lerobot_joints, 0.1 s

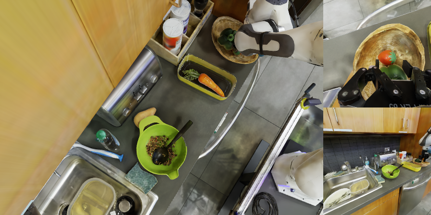R joints -31 12 -7 -133 7 147 -26, 418 -324 77, 5 1 -100, 32 95 2, 57. Camera 407 307 1194, 13 -21 -97, -85 -53 0
{"j1.pos": -31.2, "j2.pos": 11.8, "j3.pos": -6.9, "j4.pos": -133.2, "j5.pos": 6.8, "j6.pos": 147.3, "j7.pos": -25.5, "grip.pos": 65}

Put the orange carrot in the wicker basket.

{"j1.pos": -29.6, "j2.pos": 3.5, "j3.pos": -5.3, "j4.pos": -134.1, "j5.pos": 5.6, "j6.pos": 134.8, "j7.pos": -26.1, "grip.pos": 65}
